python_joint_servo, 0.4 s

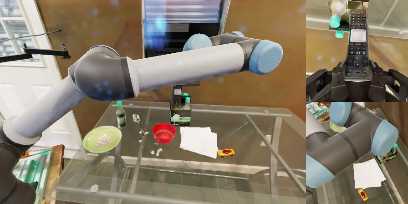R joints -192 -34 27 87 41 283, 723 178 284, 27 72 -64, -94 35 0, 42. Camera 342 -405 549, 33 80 -50, 92 -39 -1
arm.servo_j([-3.347, -0.591, 0.476, 1.510, 0.713, 4.945])
arm.gripper.move(0.042)

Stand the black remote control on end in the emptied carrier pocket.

arm.servo_j([-3.347, -0.596, 0.568, 1.423, 0.714, 4.946])
arm.gripper.move(0.002)
